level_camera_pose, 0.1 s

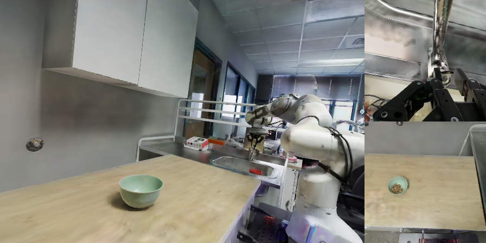R 616 201 1443, 11 94 32, -94 -1 33, 27. Camera 331, 1 5 100, 99 -12 0
R654550611511594532406499533027

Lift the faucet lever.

R655543611514591538406500533031
